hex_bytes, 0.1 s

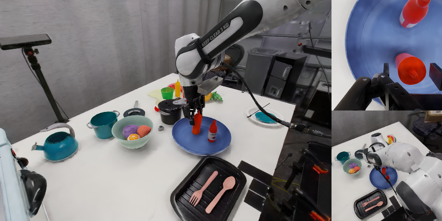R 127 424 587, 18 97 -15, -65 0 -76, 62. Camera 496, -1 53 85, 100 2 0

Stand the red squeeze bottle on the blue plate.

8027FB8028008008004E6
